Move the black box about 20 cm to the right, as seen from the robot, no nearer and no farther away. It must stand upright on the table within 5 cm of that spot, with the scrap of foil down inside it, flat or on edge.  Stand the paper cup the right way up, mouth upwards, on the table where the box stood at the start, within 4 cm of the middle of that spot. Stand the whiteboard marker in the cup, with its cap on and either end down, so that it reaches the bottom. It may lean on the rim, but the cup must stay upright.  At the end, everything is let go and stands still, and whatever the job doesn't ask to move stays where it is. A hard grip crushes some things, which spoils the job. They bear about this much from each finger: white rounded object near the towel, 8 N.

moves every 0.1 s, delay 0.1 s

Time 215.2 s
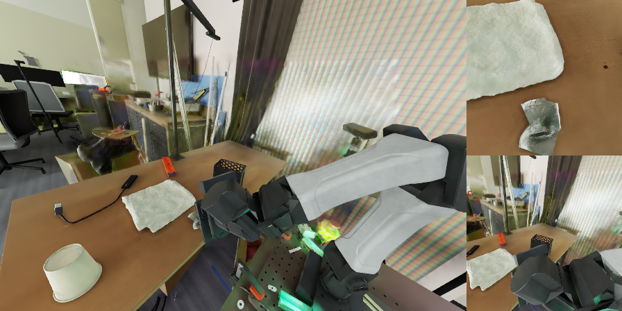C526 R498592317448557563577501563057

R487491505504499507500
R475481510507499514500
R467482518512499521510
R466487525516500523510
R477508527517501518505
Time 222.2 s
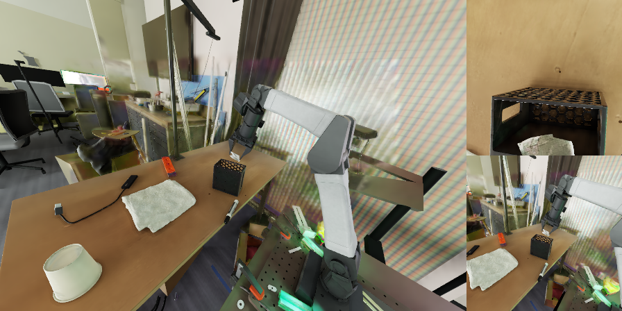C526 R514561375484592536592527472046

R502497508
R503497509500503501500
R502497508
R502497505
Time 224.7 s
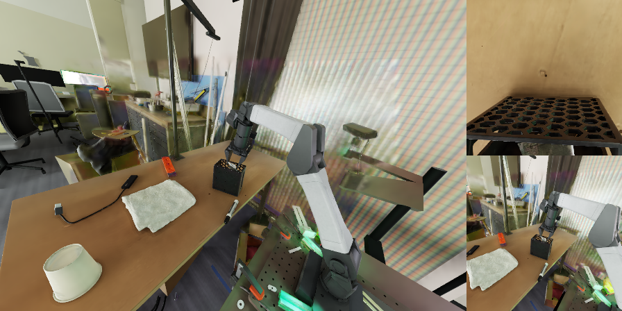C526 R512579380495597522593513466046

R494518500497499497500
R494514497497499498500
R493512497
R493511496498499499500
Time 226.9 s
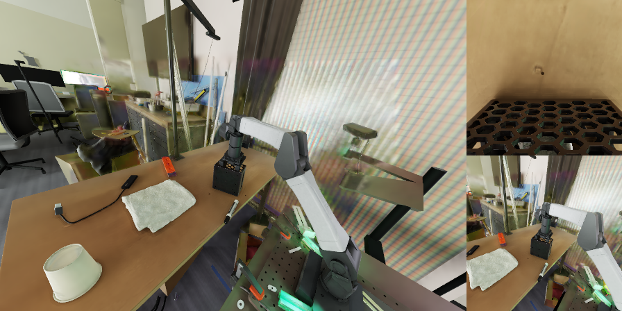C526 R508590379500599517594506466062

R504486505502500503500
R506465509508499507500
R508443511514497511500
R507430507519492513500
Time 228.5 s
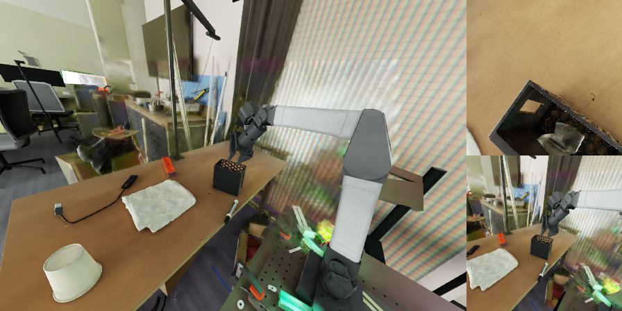C526 R512569375459580545591528532046

R505481500519475505500
R505480500520475505495
R504479499520475505495
R503479499520475505500
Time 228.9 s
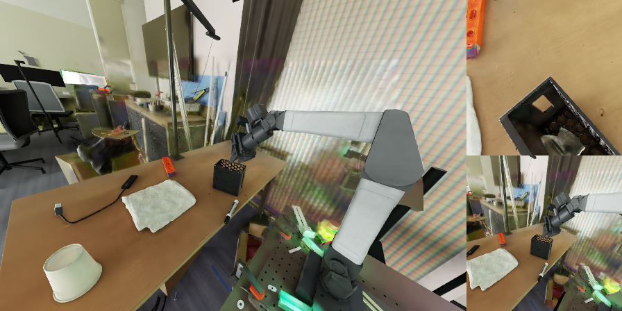C526 R513568373447572545580525555040

R503481498520475505500
R504482498520475505500
R505484497519475505500
R505485497519475505500
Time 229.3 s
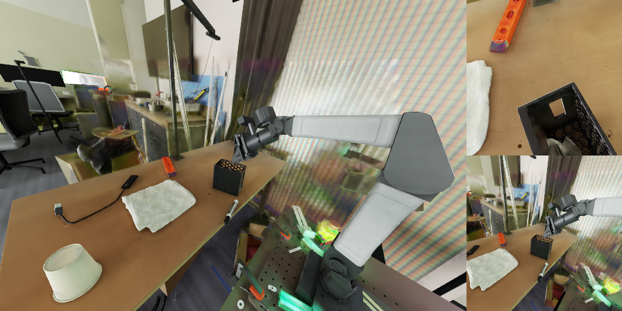C526 R514567372434563541564518575040

R506485496518476505500
R506487496517478504500
R506488496516481504500
R506489497513485504500
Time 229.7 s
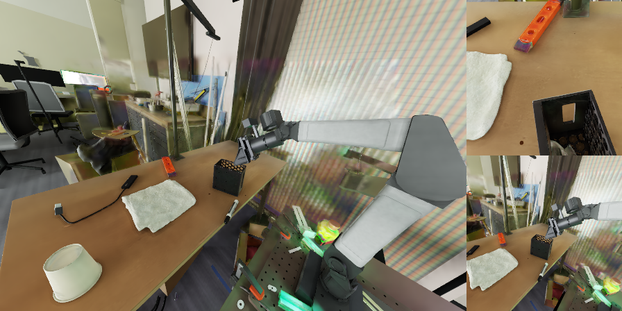C526 R516567370424556534546510588040

R507490498511488503500
R506489500509491503500
R506489501507494502500
R505489500505496502500
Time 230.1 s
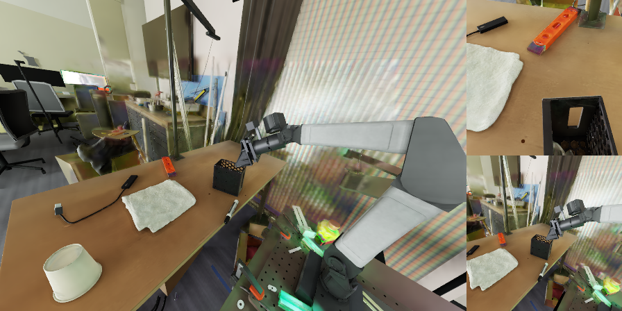C526 R516567369420553529536504593040

R505489501504497502500
R505490501504498502500
R505490501504499501500
R504491501503500501500
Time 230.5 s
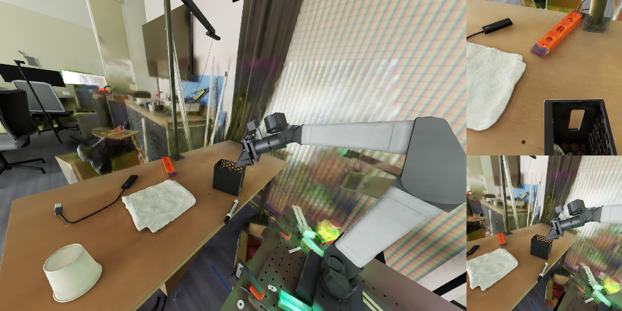C526 R517566370419551528534502594040

R502495500
hold
hold
hold
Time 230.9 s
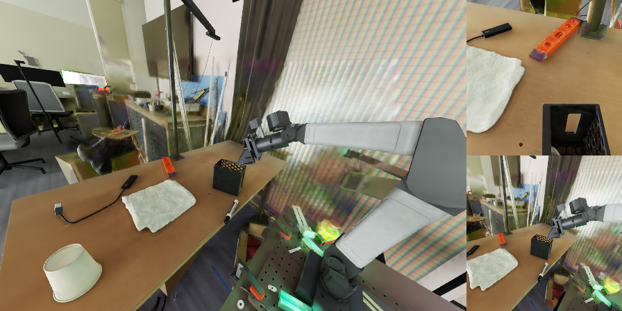C526 R517564370418550529533500594040

hold
R492500507501501501494
R483499515504503503494
R471508517503502503500
R464518517502501501500
R462525512499499500500
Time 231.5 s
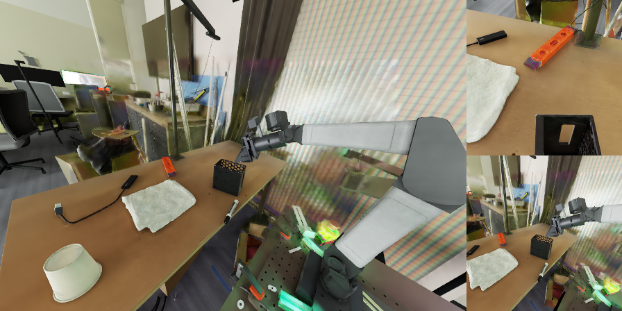C526 R512565373417547530533498594034

R473517510
R483513509
R489510508501503501500
R490514506
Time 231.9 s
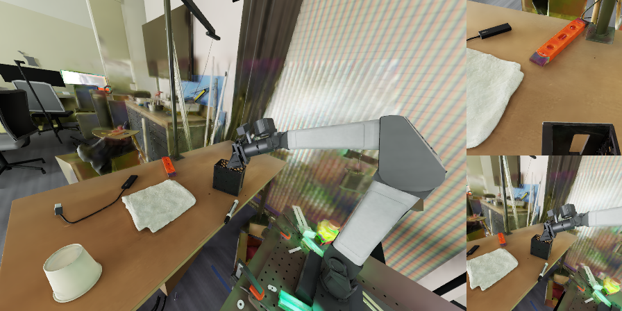C526 R507570374417547529532498595034

R492521502
R494525500496501498500
R495524500496501497500
R495520500496501498500
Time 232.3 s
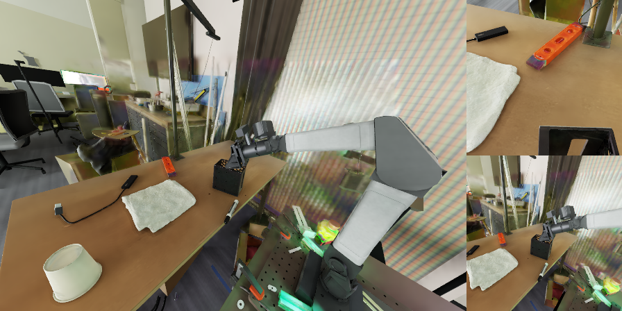C526 R506573375417547529532498595034

R496520499497501498500
R496519498497501498500
R497519498497501498500
R496519498496501498500
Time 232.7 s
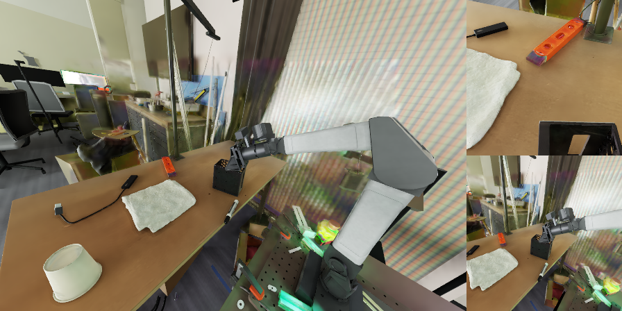C526 R506576375417547529532498595034

R496517498497501498500
R496515499497501498500
R496514499497501498500
R496513499497501498500
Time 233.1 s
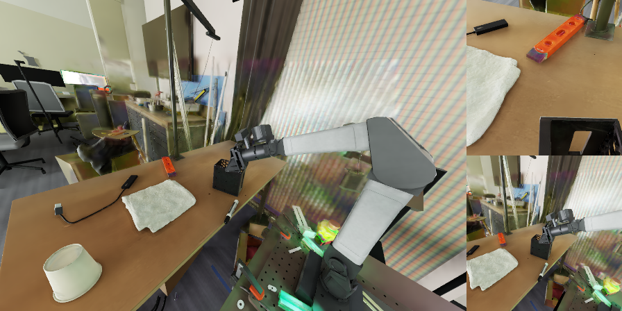C526 R506577374417548529532499595034

R496513499497501498500
R496512499497501498500
R497511499497501498466
R498506499498501499466
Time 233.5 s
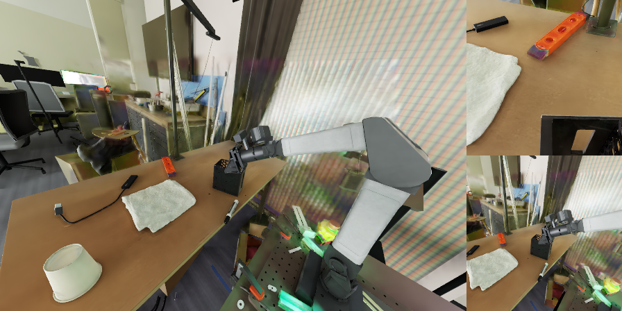C526 R505580374418549528532500595020

R500502500499501500480
R500500500500501500492
R500500499500500500492
R500500499500500500492
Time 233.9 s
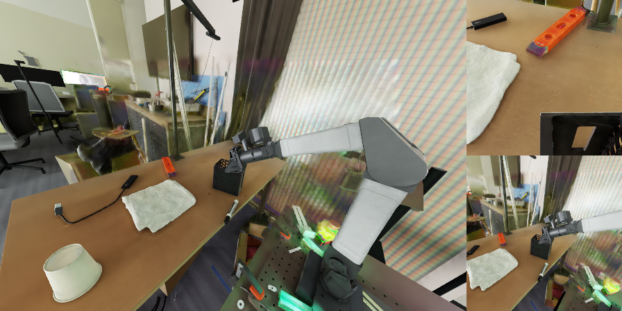C526 R505580374418550529533500594009

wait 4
R503497502498504498492
R506494505496507497492
R504482524497514498492
R501470542498519499492
R499470555499522499492
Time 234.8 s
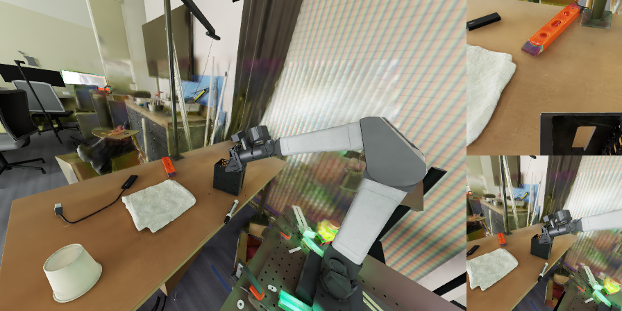C526 R505579376421552532539502592009

R497473558501521500492
R500477556502520501492
R502481555502520500492
R502482556502519500492
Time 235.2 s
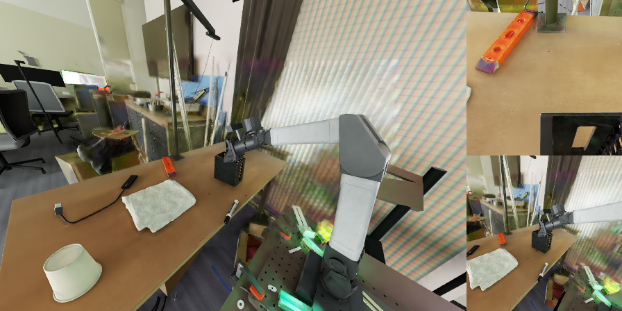C526 R503576391430555545555503583009

R501480555502518501492
R501480555502517501492
R502482555502517500492
R502484551502516500492
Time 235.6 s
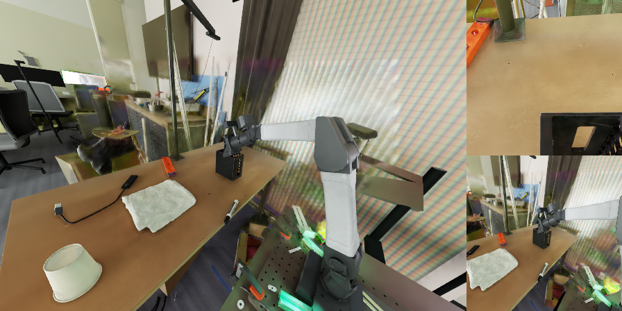C526 R501576405439557555568503573009

R501483550503514501492
R500482549505512502492
R498480551506511503492
R501479543506509503492
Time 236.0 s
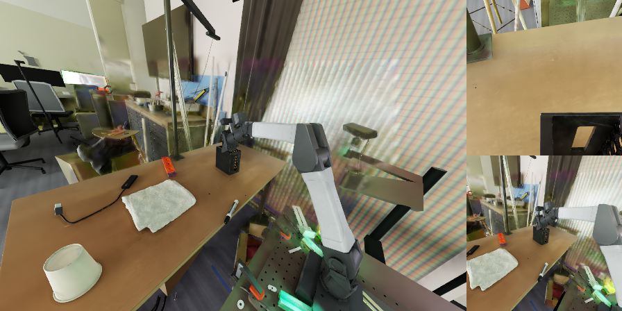C526 R498576419446557562576502564009

R500482541508508504492
R500485538508506505492
R498486537509505505492
R501492527507504504492
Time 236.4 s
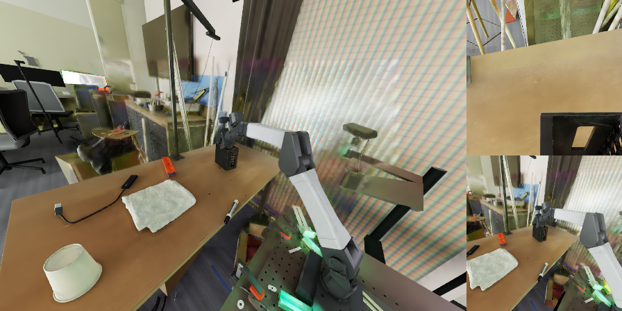C526 R495576430449553568580502560009

R506495517505503502492
R507494511504502502492
R507491511505502502492
R508494509504502502492
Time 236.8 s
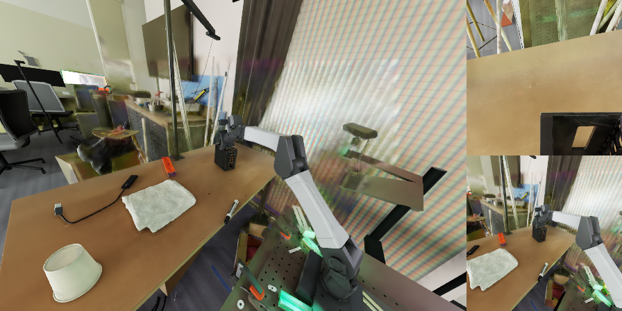C526 R494580434449551569581501558009

R509496506502502501492
R510498503
R510501503
R511503502499501499492
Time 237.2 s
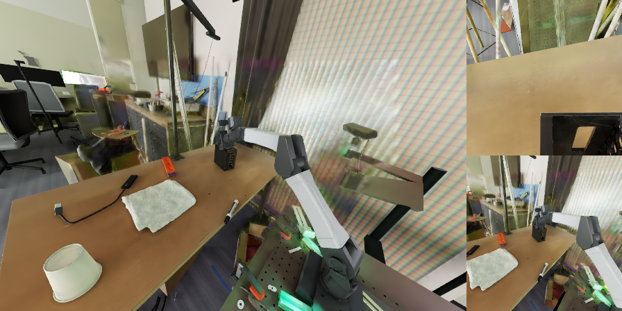C526 R493580435449549571581501558009

R511505501
R511505501498501498492
R511505501498501498492
R511505501497501498492
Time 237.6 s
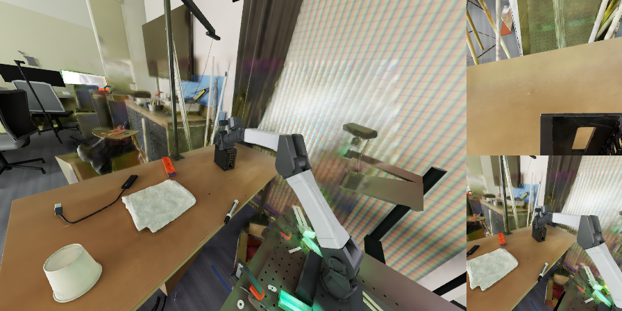C526 R493580435449548571581501558009

R511505501497501498492
R511505501497501498492
R511505501497501498492
R511505501497501498524
R511505501497501498524
R510505501498501498522
R504499502
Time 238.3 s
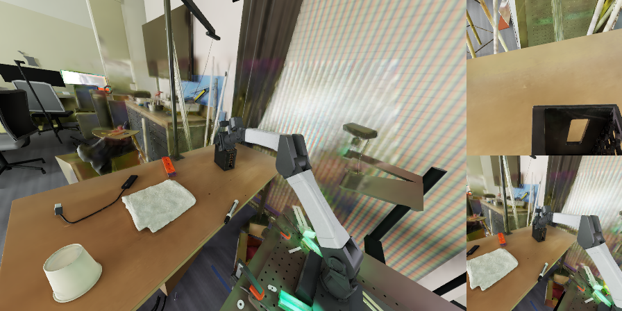C526 R496582435450551570582501557032

R495495499
R493495498
R493495499
R496495500
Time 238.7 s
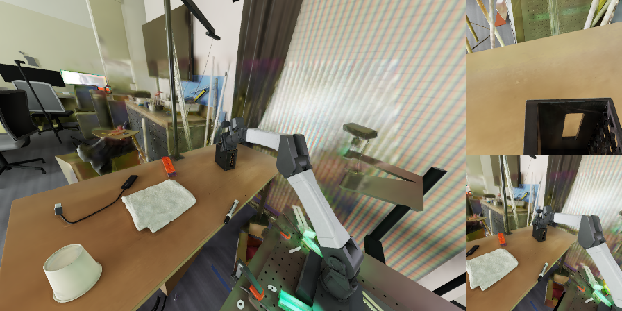C526 R498583435451552570583501556032

R496495500
R496495500
R497495499
R497495499
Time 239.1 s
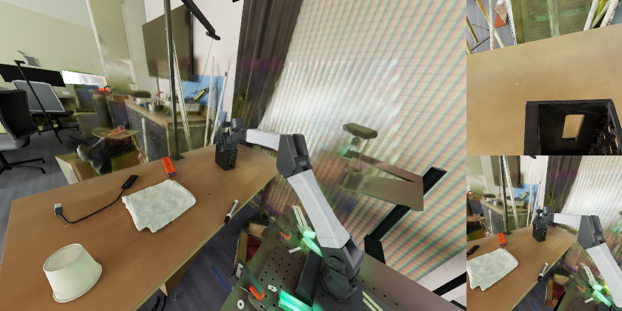C526 R498583436451551571583501556032

R497495499
R498495499
R498495499
R499495500
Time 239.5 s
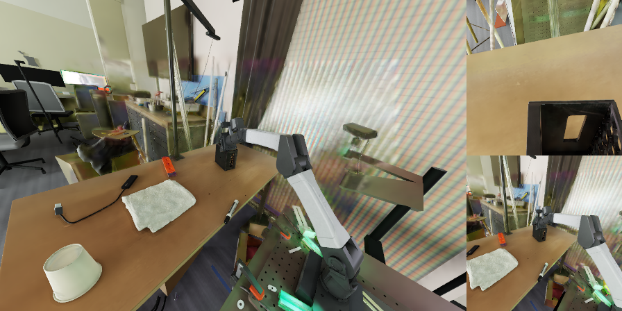C526 R497583435451551571582501557032

R500495500
R500495501
R501495501
R501495501
R501495501
R501495501
R501496501
R501496501
R501497501
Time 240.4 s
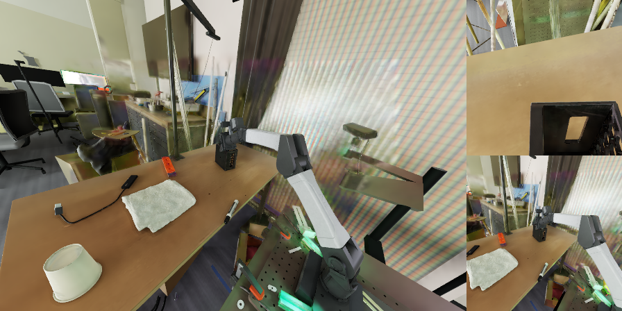C526 R497582435451551571582500557032

hold
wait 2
R503499493496499498500
R506499485493497496500
R503474490498496499500
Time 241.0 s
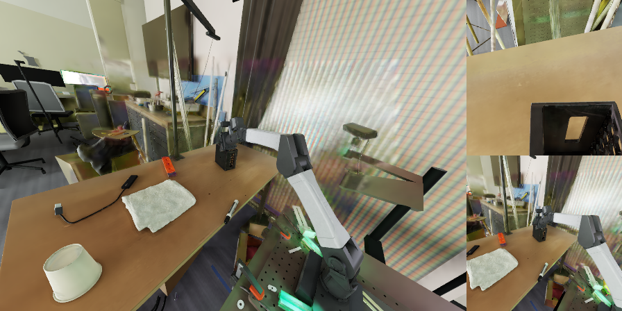C526 R497582435451552570582501557032

R498448496505495504500
R494438502510495506500
R494442503510496507500
R493466486506494504507
